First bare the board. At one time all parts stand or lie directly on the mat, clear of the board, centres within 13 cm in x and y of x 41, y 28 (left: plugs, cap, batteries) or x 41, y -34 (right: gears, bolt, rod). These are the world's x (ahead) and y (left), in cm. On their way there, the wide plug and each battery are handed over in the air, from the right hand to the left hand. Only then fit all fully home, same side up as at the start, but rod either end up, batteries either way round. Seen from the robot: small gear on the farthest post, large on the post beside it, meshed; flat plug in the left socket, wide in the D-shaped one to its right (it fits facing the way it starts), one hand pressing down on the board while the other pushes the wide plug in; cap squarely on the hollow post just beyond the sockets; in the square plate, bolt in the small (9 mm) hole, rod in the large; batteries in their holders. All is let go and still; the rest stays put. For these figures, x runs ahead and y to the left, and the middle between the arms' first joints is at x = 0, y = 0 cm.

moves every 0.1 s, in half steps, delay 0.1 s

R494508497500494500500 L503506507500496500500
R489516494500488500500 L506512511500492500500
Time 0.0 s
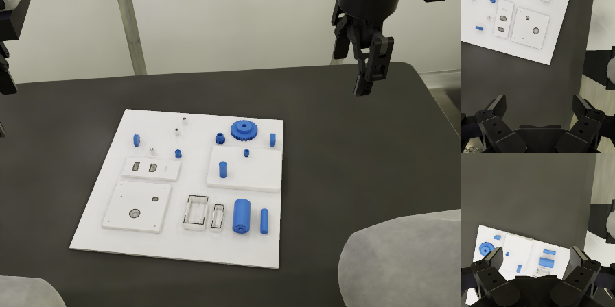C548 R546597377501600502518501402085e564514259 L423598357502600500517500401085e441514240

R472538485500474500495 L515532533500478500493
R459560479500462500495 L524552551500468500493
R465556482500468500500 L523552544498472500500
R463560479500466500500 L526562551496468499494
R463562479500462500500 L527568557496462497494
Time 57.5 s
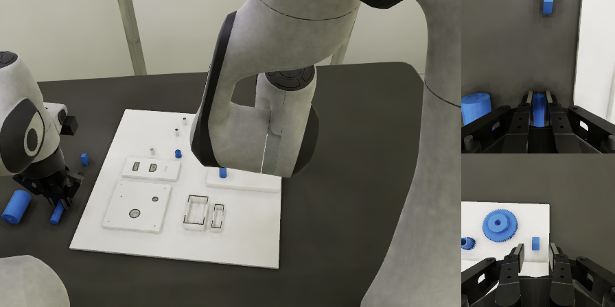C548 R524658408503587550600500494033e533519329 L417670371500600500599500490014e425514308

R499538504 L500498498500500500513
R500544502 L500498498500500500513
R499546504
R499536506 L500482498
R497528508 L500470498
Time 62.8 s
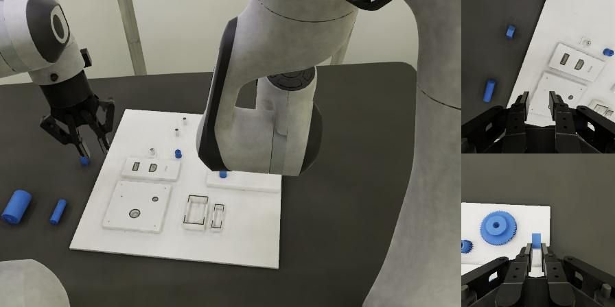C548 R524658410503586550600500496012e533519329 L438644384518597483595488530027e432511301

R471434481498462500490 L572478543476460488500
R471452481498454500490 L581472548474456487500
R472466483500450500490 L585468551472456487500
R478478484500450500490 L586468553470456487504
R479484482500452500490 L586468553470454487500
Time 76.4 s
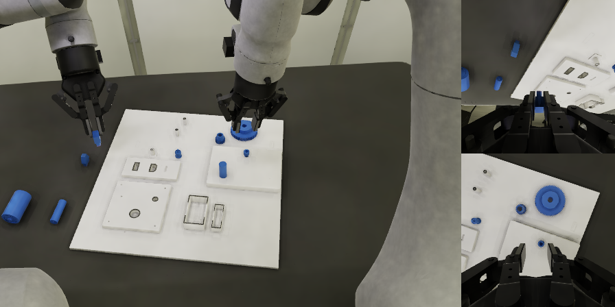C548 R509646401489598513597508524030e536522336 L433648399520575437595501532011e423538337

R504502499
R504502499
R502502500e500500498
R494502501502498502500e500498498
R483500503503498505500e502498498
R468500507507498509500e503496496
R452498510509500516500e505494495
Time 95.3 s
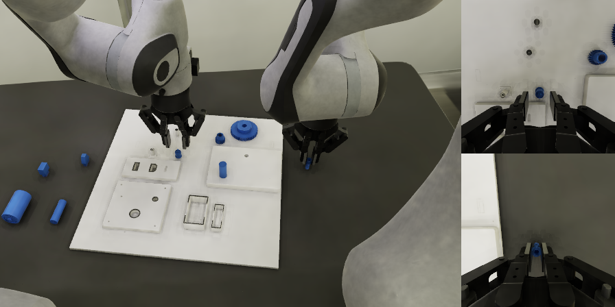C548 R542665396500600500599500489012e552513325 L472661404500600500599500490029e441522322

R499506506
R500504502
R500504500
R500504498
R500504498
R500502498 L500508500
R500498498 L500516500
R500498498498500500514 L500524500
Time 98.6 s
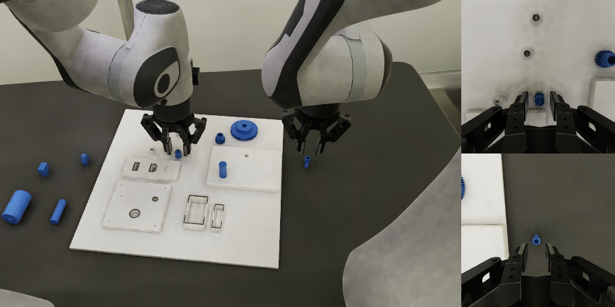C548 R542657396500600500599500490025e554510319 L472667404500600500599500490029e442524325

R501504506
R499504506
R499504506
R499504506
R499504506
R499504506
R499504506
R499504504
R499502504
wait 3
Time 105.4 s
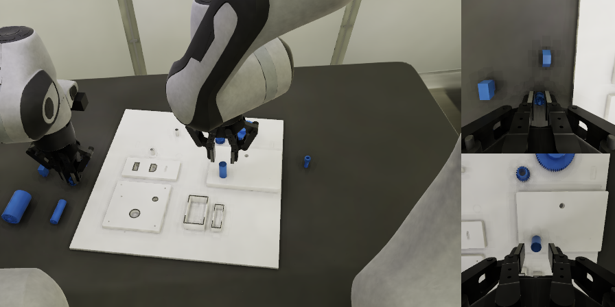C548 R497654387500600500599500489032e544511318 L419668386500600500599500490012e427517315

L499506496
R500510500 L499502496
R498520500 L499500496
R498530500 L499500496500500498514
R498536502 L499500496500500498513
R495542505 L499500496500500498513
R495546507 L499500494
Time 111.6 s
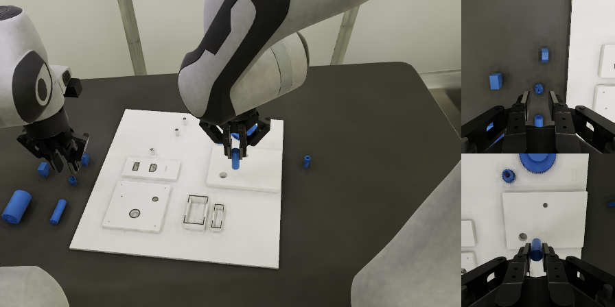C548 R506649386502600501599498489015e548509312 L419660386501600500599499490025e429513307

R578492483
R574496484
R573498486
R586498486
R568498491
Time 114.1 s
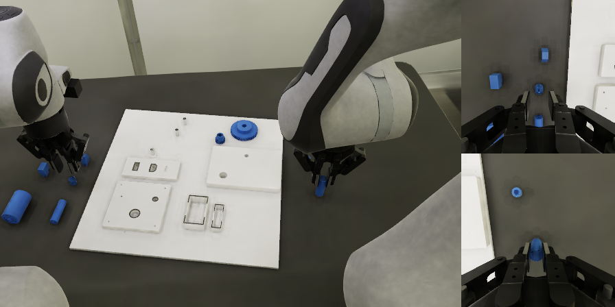C548 R546660377500600499599499488015e558507309 L419660385501600500599499490025e429513307

R501522518
R501518518
R501516518
R501514518
R499512518
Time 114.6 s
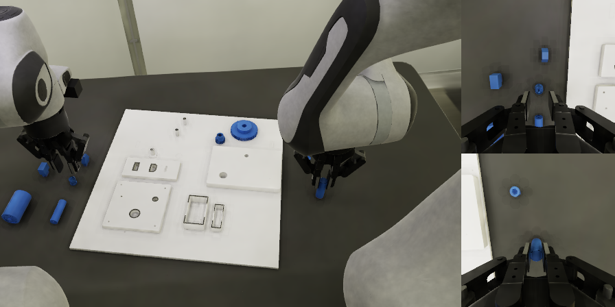C548 R546661377500600499599499488015e557508311 L419660385501600500599499490025e429513307

R499512518
R499510516
R500508512
R499506508
R500504502
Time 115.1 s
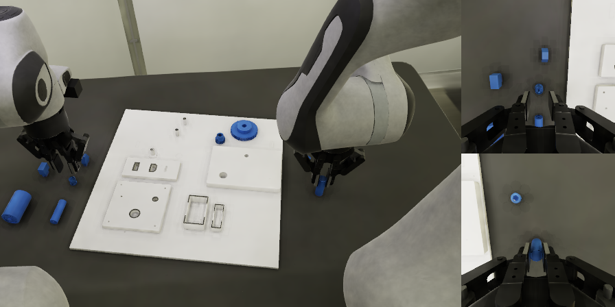C548 R546662379500600500599500489015e556508313 L419660385501600500599499490025e429513307

R498504498
R500504498
R500504498
R500502498
R500498498
R500498498498500500514
R501498496498500500513
R501498496498500500513
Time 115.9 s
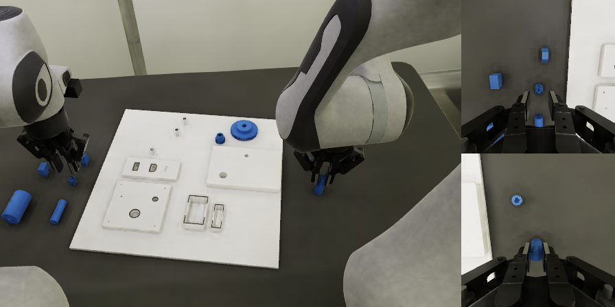C548 R546662380500600500599500489019e556508313 L419660385501600500599499490025e429513307

R501498496500500500505
R499476496
R498454498
R483436515
R468422531
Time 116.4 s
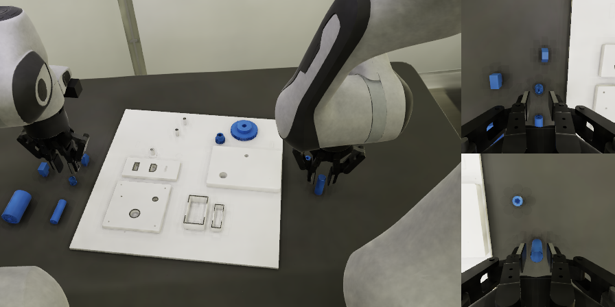C548 R546661380500600500599500489028e556508313 L419660385501600500599499490025e429513307

R453430547500500498506
R444446557498502498506
R441466561
R455482547
R457492549496504497505
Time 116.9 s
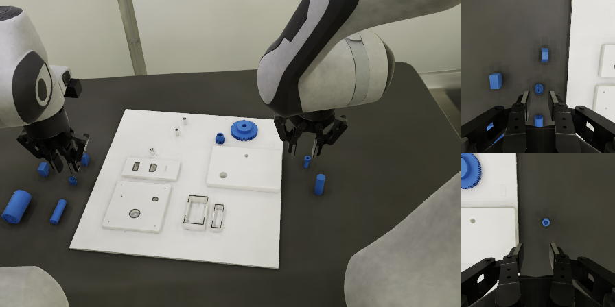C548 R536652391499600502600501491034e556508310 L419660385501600500599499490025e429513307

R454496555494506497505
R447494562494506497500
R456492553496506497500
R454490557496506497500
R451490559496506497500
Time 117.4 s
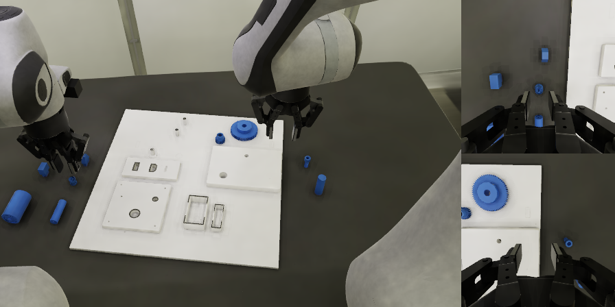C548 R527651401499600502600501492039e551510318 L419660385501600500599499490025e429513307

R446488566496506499500
R456488553496506499500
R456492557496506497508
R455496561494506497508
R452496565496506497505
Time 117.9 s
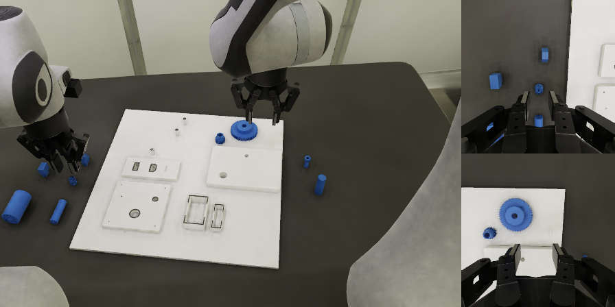C548 R517651412499600502600501492045e546514326 L419660385501600500599499490025e429513307

R463496552496506497500
R475512540496506497500
R485522528496506497500
R492526521496506497500
R495524519496508497500
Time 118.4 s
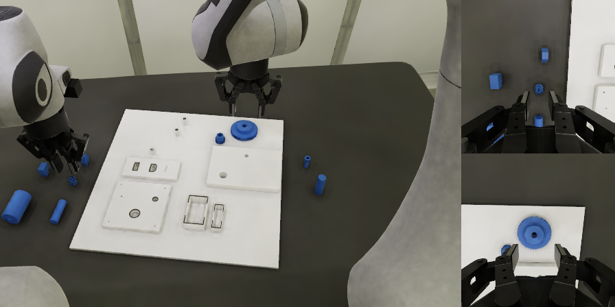C548 R510655420499600501600501492047e542519334 L419660385501600500599499490025e429513307

R497514518498508498500
R499508516500506498500
R500502512502506498500
R503502509502506500500
R503502507502506500500
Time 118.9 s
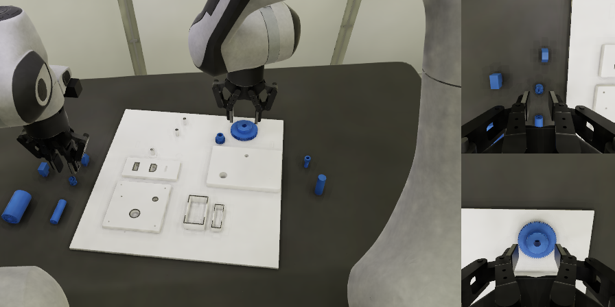C548 R508660421500600499600500492047e540522338 L419660386501600500599499490025e429513307

R505502507502506500500
R505500509502506498500
R507496509502506498500
R505490509502506498500
R505486509504506501500
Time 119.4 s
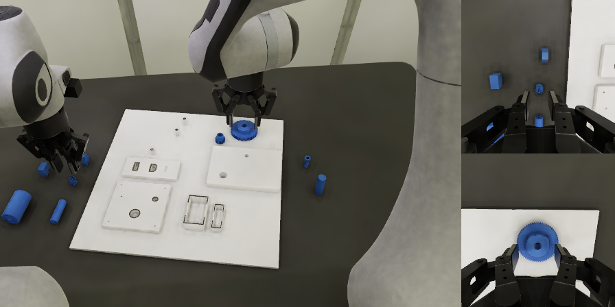C548 R508663421500600498600500491047e539524340 L419660386501600500599499490025e429513307

R505482509504506501500
R505482507504506501500
R507482505
R507482505
R508484503
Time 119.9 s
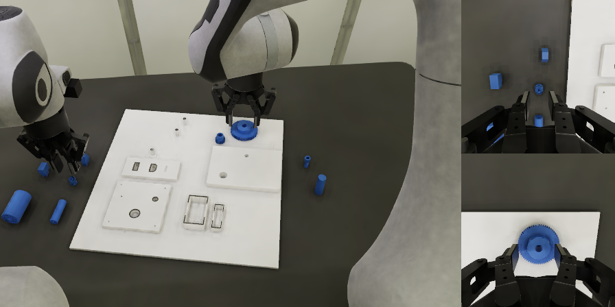C548 R508663422500600499599500490047e539524340 L419660385501600500599499490025e429513307

R508486501
R508490499
R509494495
R507498493
R506502491
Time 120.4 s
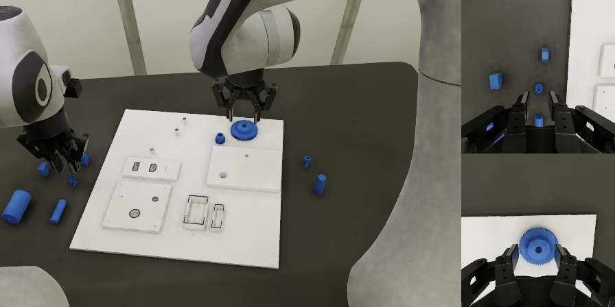C548 R508661423499600501599501488047e539523340 L419660385501600500599499490025e429513307

R504502490
R503500494
hold
hold
hold
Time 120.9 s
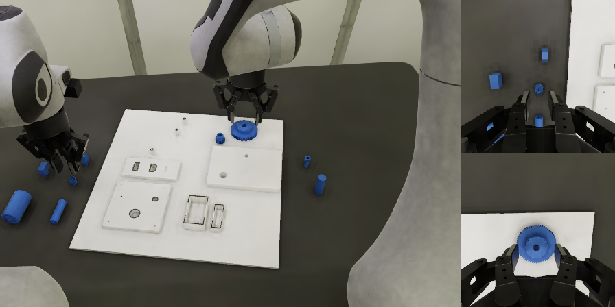C548 R509662422499600500599501489047e540523339 L419660385501600500599499490025e429513307

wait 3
R500508500
R500512502
R500516502
R498522502
R497526504
R497528506
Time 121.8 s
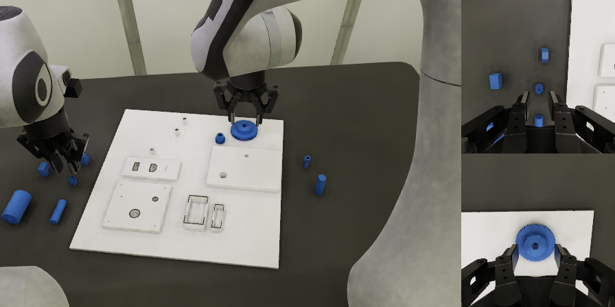C548 R509662422500600500599500489047e540523339 L419660385501600500599499490025e429513307

R496526510
R494522511
R494518513
R494516513
R494516513
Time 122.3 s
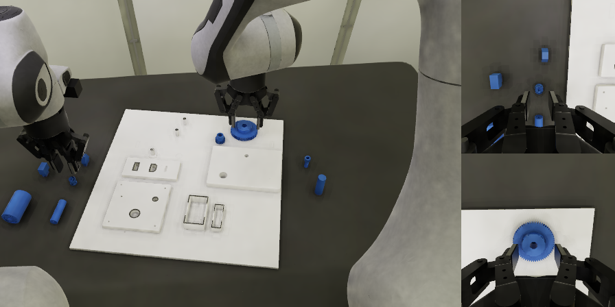C548 R510663421500600499599500489047e539523340 L419660385501600500599499490025e429513307

R494516513
R494514513
R494512511
R494506509
R495502507
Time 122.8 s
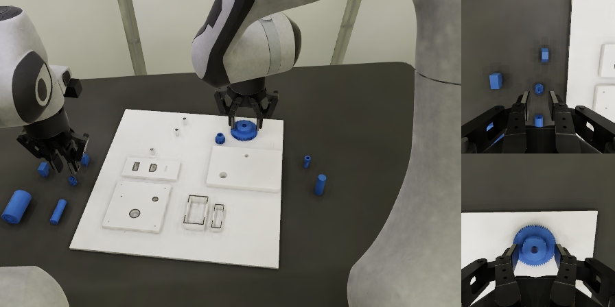C548 R509665422500600500599500489047e539524341 L419660385501600500599499490025e429513307

R497498504
R498496502
hold
hold
R501498496
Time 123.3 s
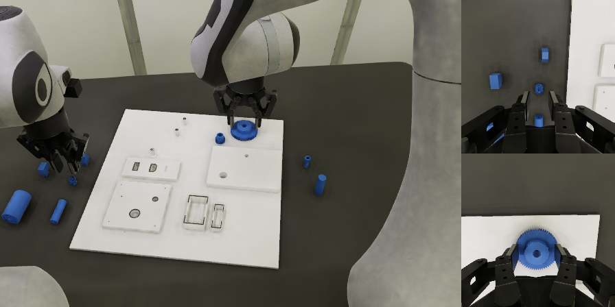C548 R509665423500600501599500489047e538525342 L419660385501600500599499490025e429513307

R501498496
R501498496
R501498496
R501498496
R501498496
R503498496
R503498496
R501498496
R501498496
R501498496
R501498496498498500460
R501498496498500500460
R500498498498500500460
R500498498500500500466
R500498500500500500469
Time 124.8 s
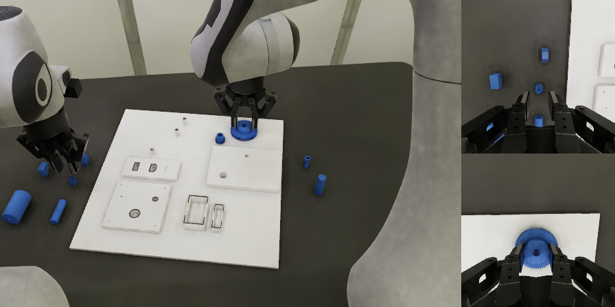C548 R509665422500600500599500489031e539525342 L419660385501600500599499490025e429513307

R500498500500500500469
R500478500500500500469
R500460500
R517428495
R536404490
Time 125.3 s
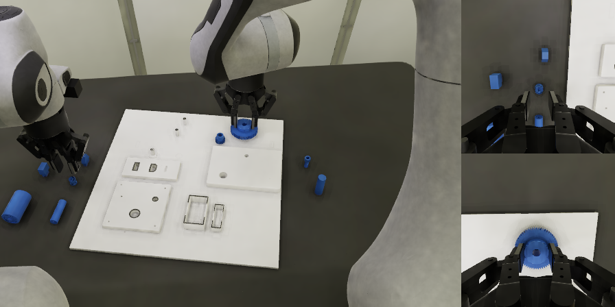C548 R509663422500600499599500489031e540523340 L419660385501600500599499490025e429513307

R564418481
R588440472
R599468464
R604488461
R602498461
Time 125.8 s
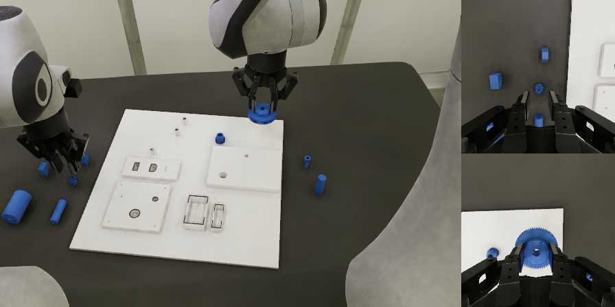C548 R520651420499600499599500487031e546516331 L419660385501600500599499490025e429513307

R597500464
R567500477504494499490
R566498479506494499490
R570498480506494499490
R585498478506494499490
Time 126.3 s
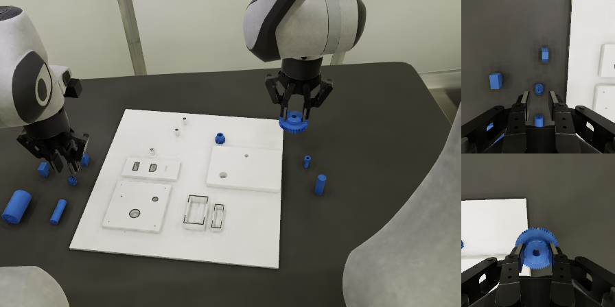C548 R536651414500600497599500487031e551513327 L419660385501600500599499490025e429513307

R568498483506496499490
R572502482506496499490
R576506481506496499490
R578508481506494499490
R572526484506494499490
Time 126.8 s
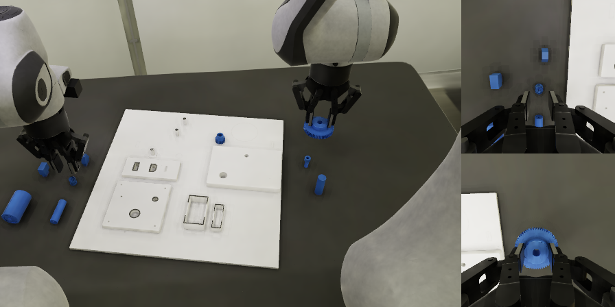C548 R549651410500600497599500487031e555512324 L419660385501600500599499490025e429513307

R559542488506494499490
R538540494506496499490
R520548501
R509550508
R504550511
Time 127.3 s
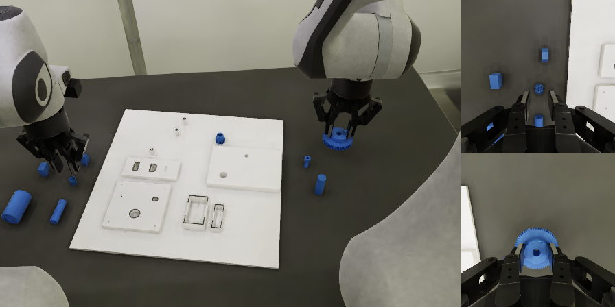C548 R558656406500600499599500487031e557512324 L419660385501600500599499490025e429513307

R504548513
R502544514
R502540514
R502536514
R503532517
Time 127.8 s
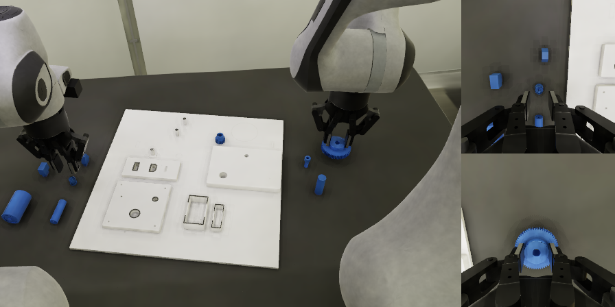C548 R558662405500600498599500487031e556514329 L419660385501600500599499490025e429513307

R503528517
R505524517
R505522517
R505522519
R505522519
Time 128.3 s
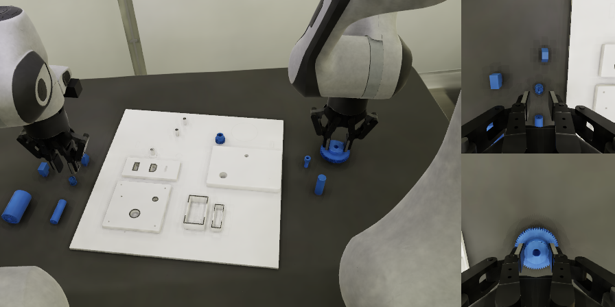C548 R558664405500600498599500487031e555515331 L419660385501600500599499490025e429513307

R503520519
R503518519
R503516519
R505514519
R505514519
